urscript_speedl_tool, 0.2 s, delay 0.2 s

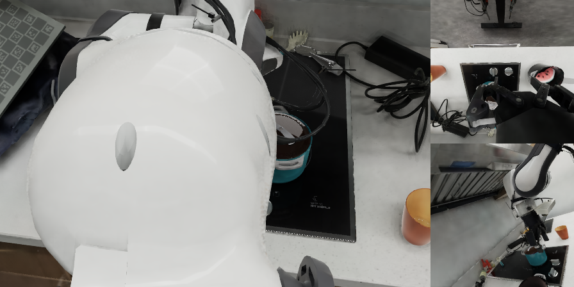R -2 614 486, 0 100 -1, -99 0 15, 88. Camera 758, 0 76 65, 100 1 0

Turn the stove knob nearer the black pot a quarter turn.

speedl(in_tool([-0.001, 0.002, 0.000, 0.00, 0.00, 0.00]), a=5)
rq_move(0)
